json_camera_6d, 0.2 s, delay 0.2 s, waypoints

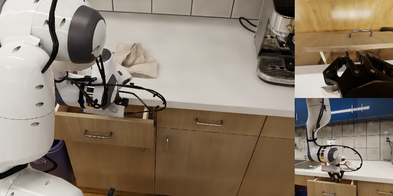R -134 52 1246, 2 52 85, -99 -10 8, 34. Camera 1062, 0 -71 -70
{"arm": {"position": [-0.134, 0.052, 1.246], "rotation": [-0.131, 0.847, -0.515, -0.991, -0.103, 0.083], "gripper": 0.034}}

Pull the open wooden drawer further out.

{"arm": {"position": [-0.128, 0.053, 1.264], "rotation": [-0.115, 0.850, -0.514, -0.993, -0.080, 0.091], "gripper": 0.034}}
